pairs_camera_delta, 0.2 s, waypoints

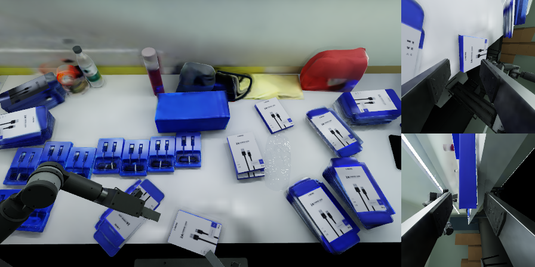R 30 386 687, -66 -66 35, 0 47 88, 42. L -150 251 668, 69 52 50, 65 -15 -75, 40. Camera 800, 0 -47 -89

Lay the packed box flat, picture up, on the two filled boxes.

R: position x=-5 y=-7 z=+3 rotation rx=+0.0 ry=-0.1 rz=-0.4 grip=-6 | L: position x=+0 y=+0 z=+0 rotation rx=-0.1 ry=-0.1 rz=+0.0 grip=-1
